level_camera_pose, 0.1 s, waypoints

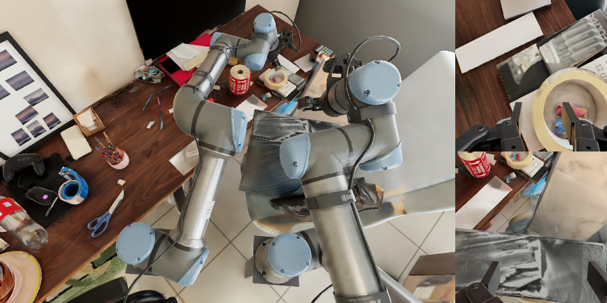R 278 617 456, 5 88 47, 100 -1 -7, 87. L 241 920 936, 32 91 25, 34 13 -93, 42. Camera 1032, 1 89 46, 100 -2 0
R570654364505588547600499493087 L560730484532591525534513407042

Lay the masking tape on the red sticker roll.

L565730477529592527554508416042
